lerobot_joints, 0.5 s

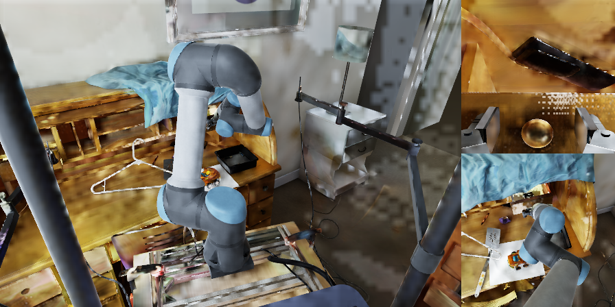R joints -213 -67 116 -170 -57 139, 663 -110 195, 67 22 -71, -31 95 0, 56. Camera -622 163 816, 83 -23 -51, -27 -96 0
{"j1.pos": -213.0, "j2.pos": -67.4, "j3.pos": 116.0, "j4.pos": -170.3, "j5.pos": -56.9, "j6.pos": 138.7, "grip.pos": 66}

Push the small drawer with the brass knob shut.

{"j1.pos": -210.5, "j2.pos": -64.7, "j3.pos": 111.9, "j4.pos": -170.4, "j5.pos": -58.2, "j6.pos": 141.1, "grip.pos": 66}
